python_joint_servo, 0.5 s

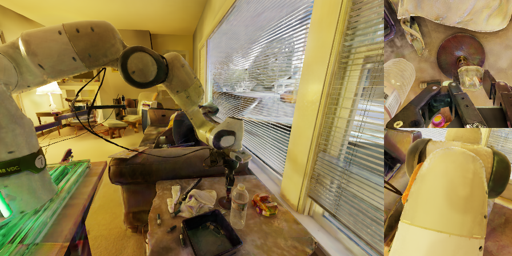R joints 7 71 3 -72 -6 142 34, 700 121 97, 0 0 -100, 35 94 0, 35. Camera 346 -469 579, 26 93 -27, 96 -26 2
arm.servo_j([0.117, 1.233, 0.061, -1.252, -0.105, 2.480, 0.593])
arm.gripper.move(0.035)

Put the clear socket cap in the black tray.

arm.servo_j([0.061, 0.957, 0.086, -1.629, -0.144, 2.578, 0.401])
arm.gripper.move(0.000)
